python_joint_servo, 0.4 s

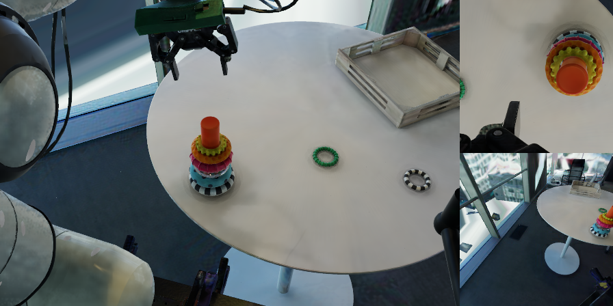R joints -4 -19 2 -132 -11 109 -10, 437 -52 323, -4 -19 -98, -21 96 -17, 88. Camera -210 -283 881, 64 17 -75, 27 -96 0
arm.servo_j([-0.068, -0.336, 0.042, -2.302, -0.187, 1.907, -0.168])
arm.gripper.move(0.088)

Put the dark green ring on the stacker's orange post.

arm.servo_j([-0.111, -0.222, -0.030, -2.277, -0.200, 2.028, -0.263])
